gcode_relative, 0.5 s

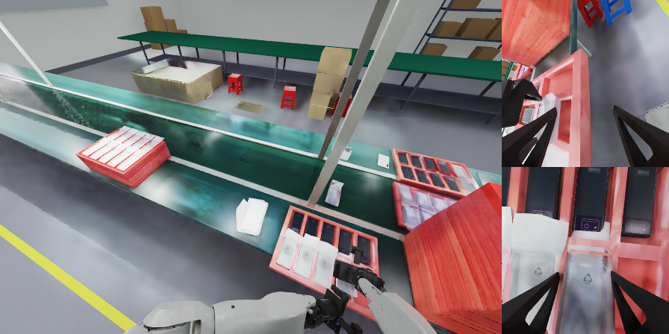R 339 -352 43, 40 -14 -90, -33 -94 0, 79. L 215 -303 32, 9 -82 -57, -71 35 -61, 88. Base. Camera 157 59 884, 69 0 -72, 0 -100 0

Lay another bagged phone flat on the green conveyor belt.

T1 G91 G1 X1.1 Y-1.3 Z3.9 A-0.2 B-0.3 C-0.1 S77.0
T2 G91 G1 X9.3 Y-1.0 Z6.0 A-0.6 B-1.2 C0.9 S89.0
